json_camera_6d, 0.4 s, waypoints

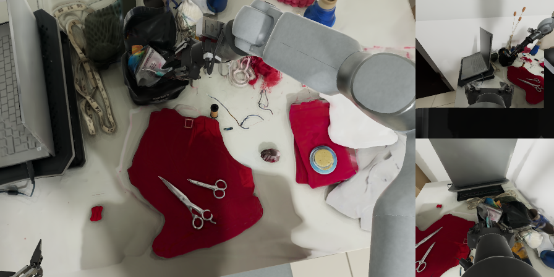R -99 -153 1192, -64 19 75, 2 -97 26, 24. L -365 196 990, 6 -62 78, 100 8 -1, 89. Camera 1215, 0 -26 -97
{"right": {"position": [-0.099, -0.153, 1.192], "rotation": [-0.769, -0.177, -0.614, 0.016, -0.966, 0.258], "gripper": 0.024}, "left": {"position": [-0.365, 0.196, 0.990], "rotation": [0.051, -0.777, -0.627, 0.997, 0.075, -0.013], "gripper": 0.089}}

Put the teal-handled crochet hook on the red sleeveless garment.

{"right": {"position": [-0.108, -0.150, 1.201], "rotation": [-0.769, -0.177, -0.614, 0.016, -0.966, 0.258], "gripper": 0.002}, "left": {"position": [-0.365, 0.196, 0.990], "rotation": [0.051, -0.777, -0.627, 0.997, 0.075, -0.013], "gripper": 0.089}}
